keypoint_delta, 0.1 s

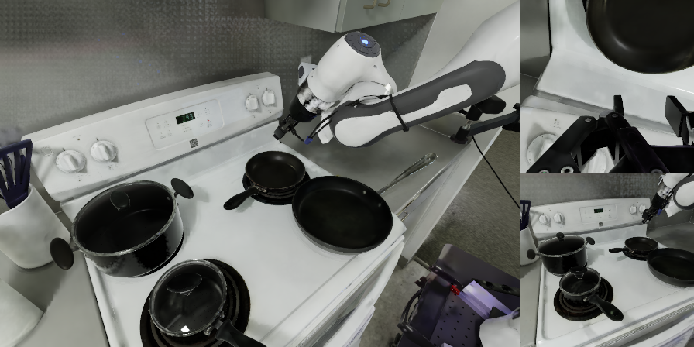R 66 396 666, -36 81 46, -62 16 -77, 45. Camera 589, 0 64 76, 100 0 0

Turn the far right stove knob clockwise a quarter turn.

R518493531488485513468470517
